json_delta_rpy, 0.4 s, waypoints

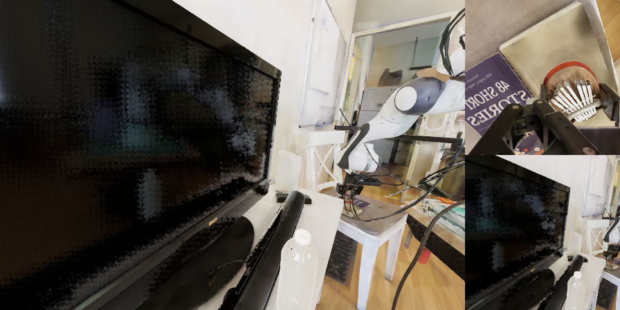R 705 88 -72, 11 4 -99, -23 97 1, 57. Camera -347 527 403, 94 22 -24, 24 -97 3

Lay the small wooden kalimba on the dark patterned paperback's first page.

{"arm": {"position": {"x": 4.5, "y": 3.5, "z": -22.9}, "rotation": {"roll": -0.7, "pitch": -0.6, "yaw": 0.6}, "grip": 0.21}}
